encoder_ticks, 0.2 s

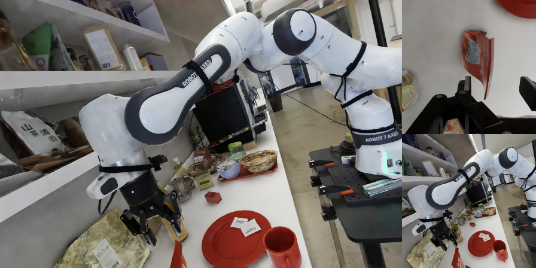R joints 34 43 9 -67 -6 109 -68, 575 475 254, -2 -1 -100, -93 -36 2, 60. Camera 250 782 531, 40 -89 -19, -87 -31 -37
2431,2539,2147,1282,1979,3286,1270,60

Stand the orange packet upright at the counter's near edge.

2435,2571,2145,1263,1971,3344,1268,60
